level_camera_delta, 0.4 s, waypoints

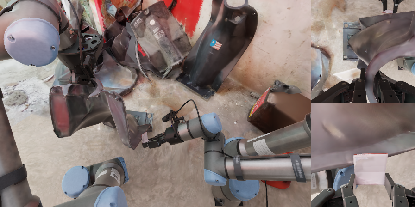R -16 731 288, -80 60 -3, 45 63 64, 49. L -208 451 397, 14 99 6, -11 8 -99, 16. Camera 980, 2 82 57, 100 -3 0

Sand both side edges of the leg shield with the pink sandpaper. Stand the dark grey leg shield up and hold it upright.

R505517518495501500489 L500500501499500500484
